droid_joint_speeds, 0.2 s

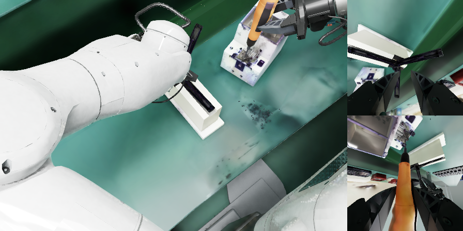R joints 17 17 -40 -116 -124 -8 -31, 379 -266 258, 58 63 -52, -73 68 0, 35. L joints -18 -71 40 -103 66 -27 -21, 443 -33 185, 35 -29 -89, 84 52 16, 37. Camera 107 203 860, 31 -24 -92, -61 -79 0

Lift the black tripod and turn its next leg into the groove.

[0.01, 0.01, 0.03, -0.02, 0.01, -0.04, -0.01, 1.00, 0.00, 0.08, 0.01, -0.01, 0.05, 0.05, 0.07, 0.58]
